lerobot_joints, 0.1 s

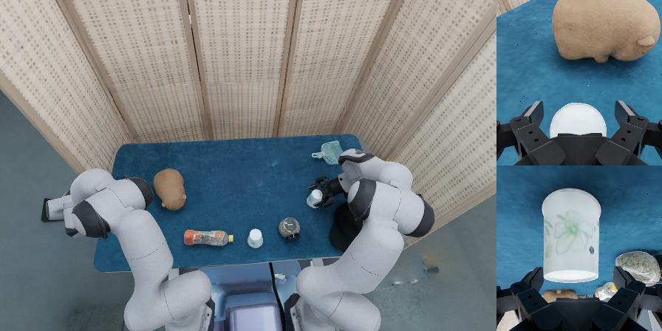R joints -34 31 11 -119 40 114 -12, 488 -302 75, -9 76 -65, -99 -10 1, 85. L joints 24 42 31 -107 -70 101 103, 468 580 67, 44 -62 -64, -81 -59 2, 85. Camera -111 25 1256, 55 -1 -84, 0 -100 1
{"right_j1.pos": -34.0, "right_j2.pos": 30.8, "right_j3.pos": 11.1, "right_j4.pos": -118.5, "right_j5.pos": 39.8, "right_j6.pos": 113.8, "right_j7.pos": -11.7, "right_grip.pos": 100, "left_j1.pos": 23.6, "left_j2.pos": 41.8, "left_j3.pos": 31.1, "left_j4.pos": -107.3, "left_j5.pos": -69.8, "left_j6.pos": 100.6, "left_j7.pos": 103.2, "left_grip.pos": 100}

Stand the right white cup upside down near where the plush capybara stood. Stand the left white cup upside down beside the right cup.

{"right_j1.pos": -33.7, "right_j2.pos": 32.7, "right_j3.pos": 11.5, "right_j4.pos": -117.6, "right_j5.pos": 40.5, "right_j6.pos": 115.0, "right_j7.pos": -12.4, "right_grip.pos": 100, "left_j1.pos": 23.5, "left_j2.pos": 42.0, "left_j3.pos": 30.8, "left_j4.pos": -107.5, "left_j5.pos": -70.5, "left_j6.pos": 101.3, "left_j7.pos": 104.3, "left_grip.pos": 100}
